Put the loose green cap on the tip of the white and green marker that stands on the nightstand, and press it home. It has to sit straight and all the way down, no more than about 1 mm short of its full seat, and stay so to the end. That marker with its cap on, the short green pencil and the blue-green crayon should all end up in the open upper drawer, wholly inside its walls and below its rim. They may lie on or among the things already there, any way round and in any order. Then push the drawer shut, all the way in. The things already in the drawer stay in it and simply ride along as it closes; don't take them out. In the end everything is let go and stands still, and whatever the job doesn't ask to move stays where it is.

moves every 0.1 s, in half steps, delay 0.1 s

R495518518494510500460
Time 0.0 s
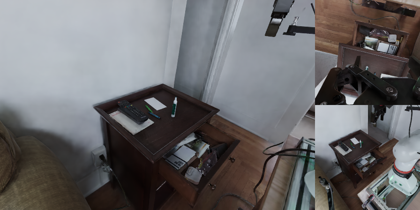C531 R573510359507599509446511416088e650436266

R488534535488518499460
R478564567480536501460
R466588596470550500466
R457606620462560500476
R450616635458566497486
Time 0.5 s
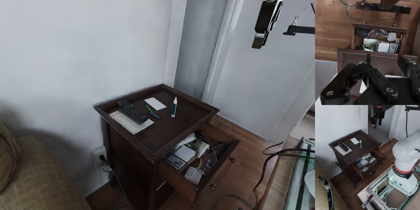C531 R572519365507600499434504425050e642430275

R447624647456570495500
R445628651454570495500
R443630653456570495500
R443630655456570495500
R445628655458570495500
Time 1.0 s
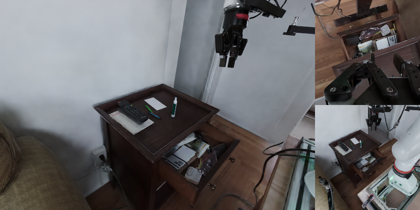C531 R565538384501596473411489455040e616420307

R445626653456570495500
R447622647454568495500
R445620645454568495500
R445620645454566497500
R443620645454566499500
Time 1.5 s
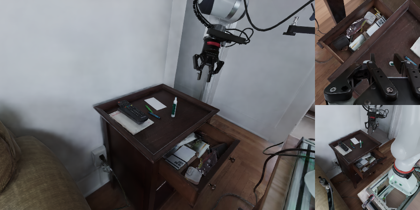C531 R555564411484586452401485506040e593440346

R442622637454566499500
R440624627454566501500
R440626595458562501500
R440624565460560502500
R446602533466548502500
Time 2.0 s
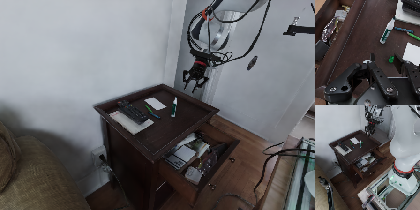C531 R547588431462573443413493549040e590470371

R453576513472536502500
R465534510482522503500
R475504513490514503500
R483484515494510502500
R489478515494508502500
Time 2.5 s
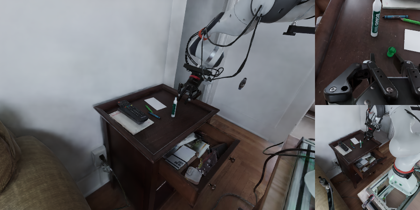C531 R542603432452566442423500564040e591486376

R491480511496506504500
R494482508494504504500
R496486506496504504500
R498492504
hold
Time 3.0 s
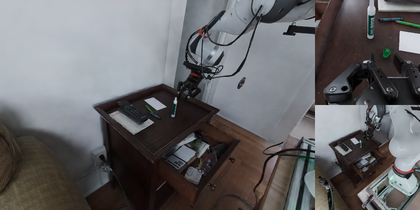C531 R541601434450565442424500565040e592486377

hold
R498504498
hold
hold
hold
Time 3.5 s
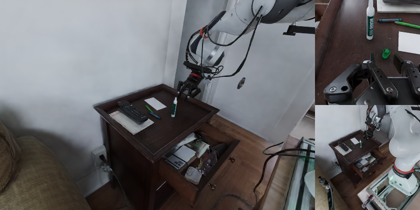C531 R540601433449564442425500566040e592487377

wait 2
R488510499
R474520500
R466530496
R462538494
R467542488
R471540486
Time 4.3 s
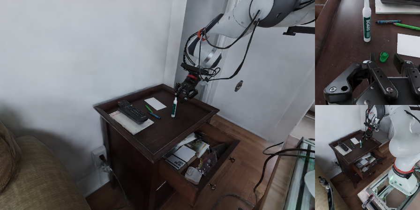C531 R536603432449562441425500566040e591489377

R475538486
R477536485504502496500
R485528491504502496500
R492520496504502496500
R498514500506502496500
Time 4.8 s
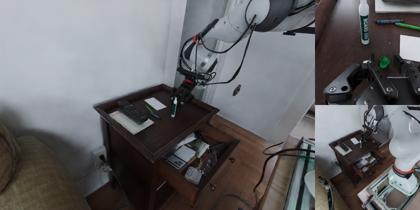C531 R532608429449562440424501565040e589492377

R500510504506502496500
R500508502506502496500
R498506498
R500502496
R500498496
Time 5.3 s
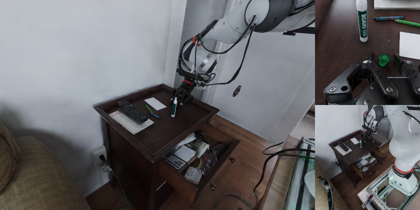C531 R532610429449564442425500566040e588493376

R502494496
R504492498
R504492498
R504494500
hold
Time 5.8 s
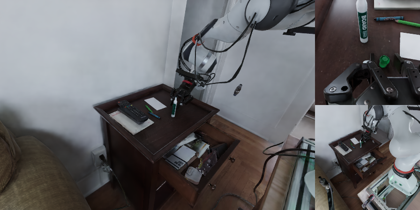C531 R531610429450564442425500566040e588491376

hold
hold
hold
R500504500500498502460
R500504500500498502460
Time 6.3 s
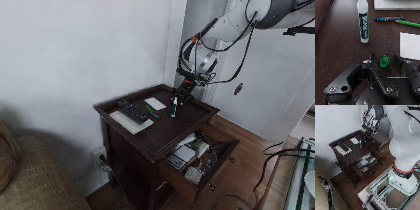C531 R532609429450564442425501566039e588491376

R500504500500498502463
R500504500500500500473
R500504500500500500483
R500504500500500500484
R500484500500500500484
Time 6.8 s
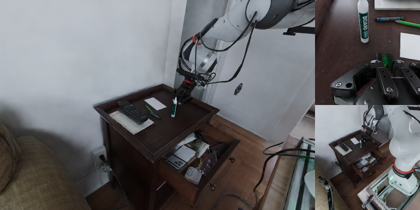C531 R532609429450564442425500566016e588490376

R500464500500500500484
R502428496
R504396492
R513372477
R522360463
R531362450
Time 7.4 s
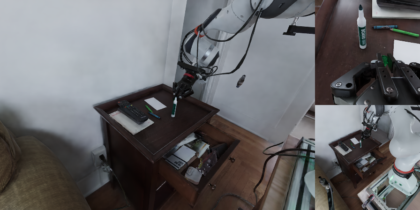C531 R532601430449565444425498566016e588484375

R538370438
R538394438494498498490
R536416440496496496490
R527446452496496496490
R520470461496494496490
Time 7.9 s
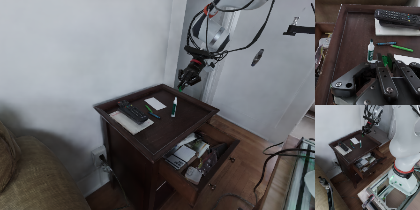C531 R536579425447564444426498568016e591465368

R516484471496494496490
R513492479498494496490
R513492483498494496490
R511490487498494496490
R509488489
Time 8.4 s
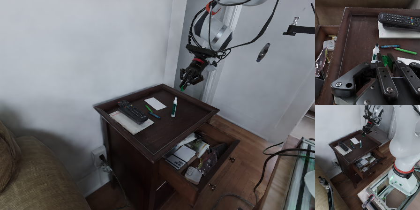C531 R537578422448564443426499567016e591461367

R504490492
R502492494
hold
hold
hold
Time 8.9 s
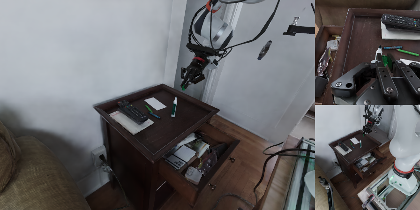C531 R538576421450564442424500565016e591460366

hold
hold
hold
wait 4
R489502491
R477502479
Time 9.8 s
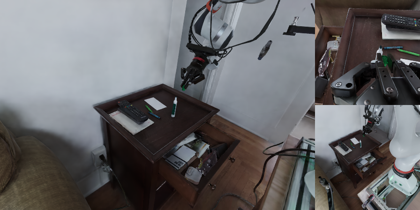C531 R538576421450564442424500566016e591460366

R464502466
R454502457
R450502457
R452502459506506502490
R464508474506508502490
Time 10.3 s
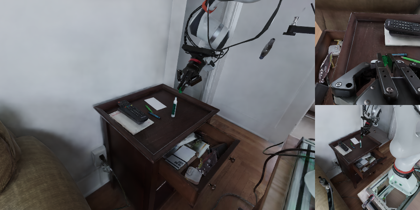C531 R532577414452563439423503563016e589459364

R475512486506508502490
R486510499504508502490
R490508505504508504490
R489504509504508504490
R489504509506508504490
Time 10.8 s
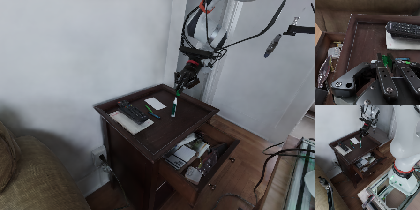C531 R530578410453564439422503563016e587457362

R489504511506508504490
R487504509506508504490
R490500505504506504490
R494498502
R498498502
hold
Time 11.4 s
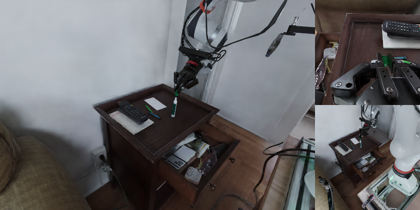C531 R529579411450564442425501566016e587457362

R502504502
R500510500
R500516500
R500522502
R500526502
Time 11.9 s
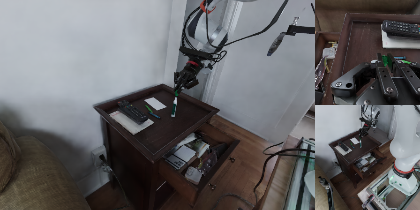C531 R529579411449564443425500566016e588457362

R500530502
R500534502
R500536504
R500536504
R500536504
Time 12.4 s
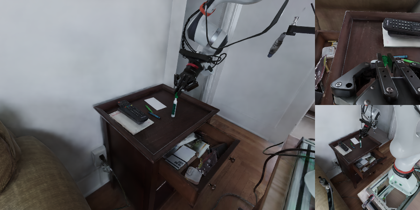C531 R529582410449565443425500566016e587457363

R500536506
R498536506
R498530506
R498524508
R498522508
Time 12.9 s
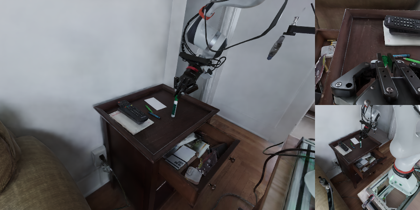C531 R529585410449564443425500567016e587459364

R500522508
R500522508
R500522508
R500522508
R500520508
R500518504
R500510504
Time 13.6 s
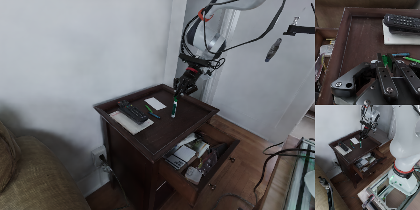C531 R529586410449564443425500566016e587460364

R502510500
R504510498
R504510498
R504510498
R504510496
R504510496
R506510496
R506510496
R506510496
R504496496
R504480496
R504460498
R504440496
R504428496
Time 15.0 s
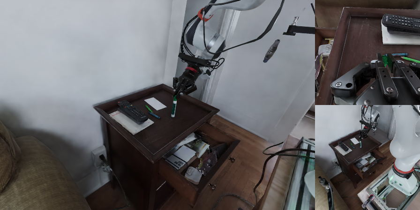C531 R528586411449564443425499566016e587461365

R506418492
R509426489
R513440485494498496490
R515454481494498494490
R517462479492498494490
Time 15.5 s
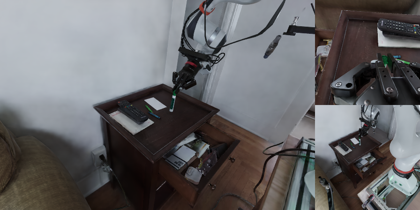C531 R527580414448564444425496566016e588458363

R515464477492498494490
R515464477492498494490
R513466483496500496490
R509474487
R507484490
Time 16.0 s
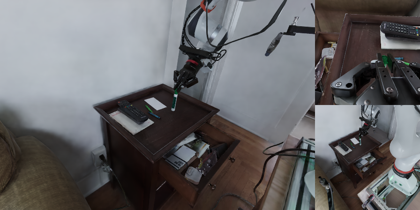C531 R528577412449564442425499566016e588457362

R502496492
R500504496
R498508500
R496508502
R496506506
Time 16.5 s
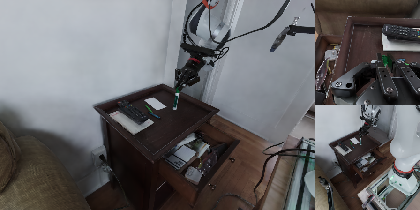C531 R529575410449564442425500566016e589454361

R496506506
R498506506
R498506508
R498506508
R498506508
R517508491512494493490
R534510474525490485490
R566510442544480475490
R592502409558472467490
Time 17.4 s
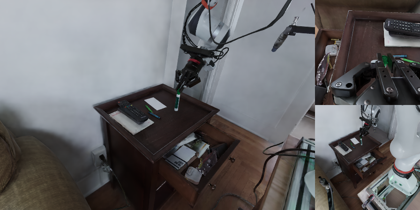C531 R532578410454570445423500564016e588452358

R609490386568468462490
R620480369572464462490
R629480359572464462490
R635486354570466462490
R633508350558472469490
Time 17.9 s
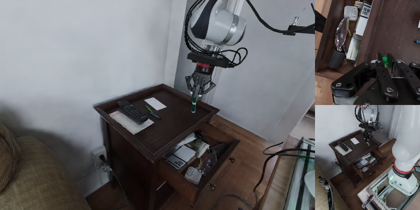C531 R550582396486596476411499546016e589434337

R627530347547478479490
R606564368535486488490
R587592389529494492490
R552612433531496488490
R526628467537498482490
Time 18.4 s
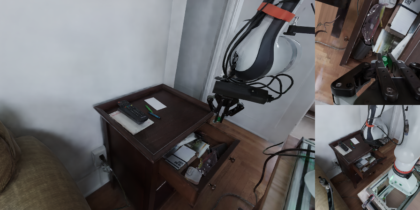C531 R570591374501600503406500535016e591429326

R502640494543498479490
R495648512550498475490
R495650524550498473490
R494648532552498473490
R494626534539498480490
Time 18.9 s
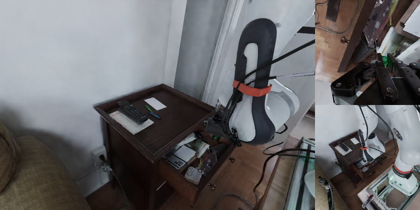C531 R570612371513595529406502534016e558452327

R496602534529498488490
R500576534516500493490
R502554534510502497490e470576492
R502530526506504500490e486542501
R501514516
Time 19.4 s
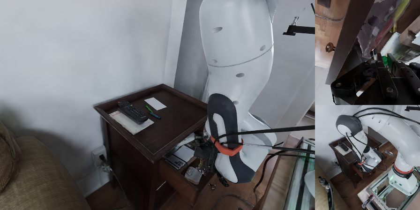C531 R568628374519589542406504533016e540477318

R502508502500502500514
R504506496500500500512
R506504492498500500512
R506506492
R508504494
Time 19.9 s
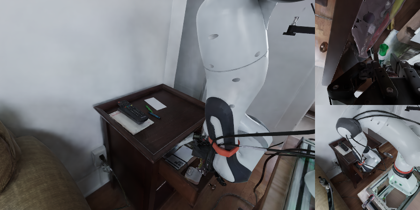C531 R568630377519588543406503534028e539480318

R508502496
R506500496
R504498498
hold
hold
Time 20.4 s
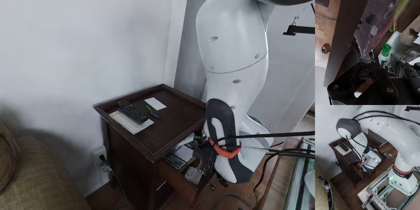C531 R568630377519588543406504534028e539480318

R504474494
R509448490
R513402481477500511500
R512360473457502519500
R506322474434504530500
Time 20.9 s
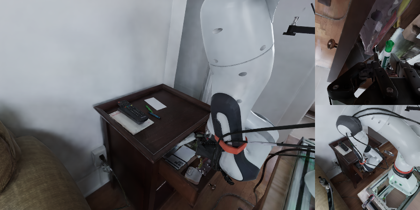C531 R570626375518590540406504533028e544474320

R499292484420506537500
R438288532438502538500e835236534
R375282583460496540500e778294473
R338306623482470531514
R333358616493448518514
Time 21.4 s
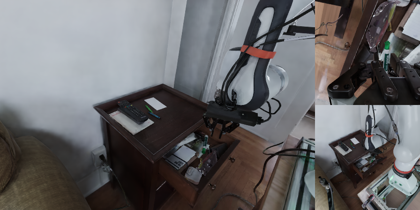C531 R568603376505600502407504536030e580439338

R337430584494424506511
R343486573494408498500
R349514577494398496500
R353526587494394496500
R352528593494392496500
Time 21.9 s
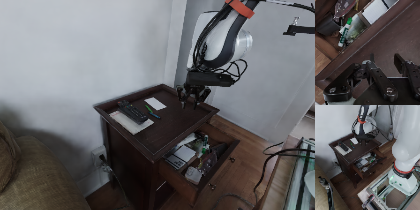C531 R541587390499600503400499493042e588433334

R350526595494392496500
R352530593494400498500
R356534590494406498500
R385548575494432500500
R414558561494458500500
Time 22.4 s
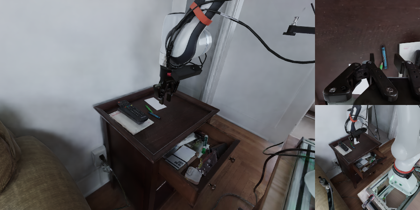C531 R515591406500600503427502431042e579446347

R446548539494476500500
R467530522494486500500
R475510513494490500500
R482496507494494500500
R484490503494494500500
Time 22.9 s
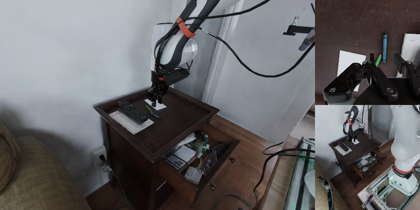C531 R508599412500600502436502423042e574456353

R486490501494494500500
R488494499496496500500
R492500500
R496504498
R498504498
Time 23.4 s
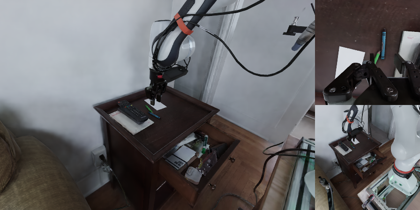C531 R506597413501600501438501421042e575456354

hold
hold
hold
hold
hold
hold
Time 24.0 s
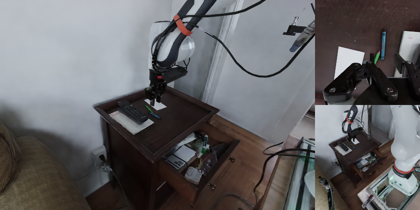C531 R506598413501600500438501421042e574457354

hold
R505516490500500500490
R509534483500498500490
R513554477500498500493
R514570473
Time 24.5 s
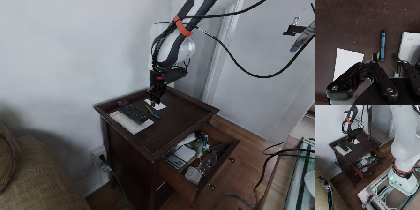C531 R507599412501600499438500422032e574458355

R509566481
R505560490506500504500
R502544498506500502500
R502532504508500502500
R500524506508498502500
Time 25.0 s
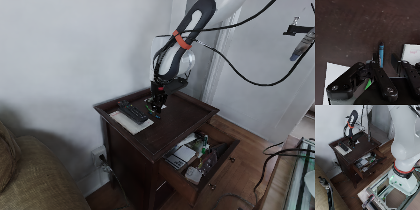C531 R509610407501600496438498422032e573462357

R498522508508498502500
R498518508508498500500
R497514510508498500500
R497510512508498500468
R497508514510498501468
